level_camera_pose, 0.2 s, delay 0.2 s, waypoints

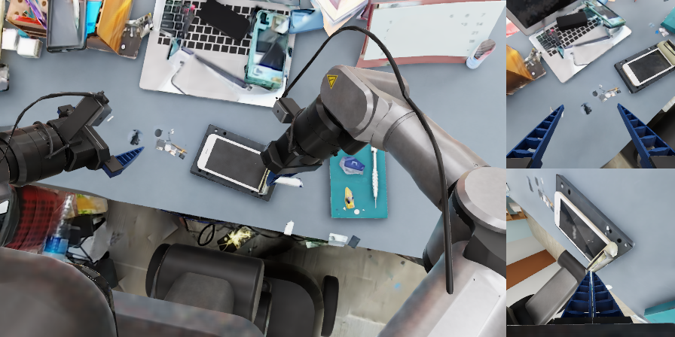R -67 805 70, -55 74 -38, 76 64 13, 2. L -358 765 169, 43 81 39, 67 0 -74, 100. Camera 863, -13 98 12, 99 13 0
R483701267445574462576564513002 L410691292543581539567500426100

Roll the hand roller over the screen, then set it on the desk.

R482702268445575463576563514000 L411691292543581539567500426101
